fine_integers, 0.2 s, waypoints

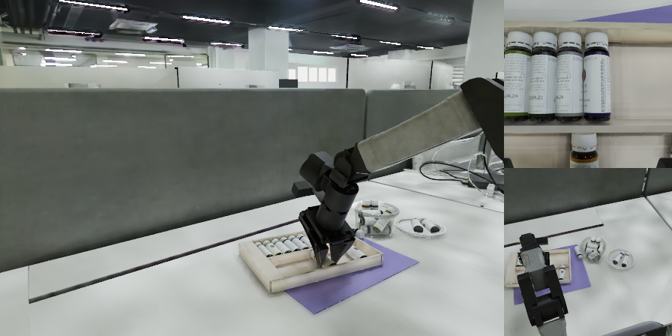R 566 12 17, 44 -13 -89, -24 -97 3, 35. Camera 138 518 377, 80 -57 -22, -58 -81 -1
56609,1190,1719,29529,-3493,7201,3533

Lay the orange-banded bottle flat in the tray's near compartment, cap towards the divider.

56984,1198,6300,29396,-3538,8008,3672
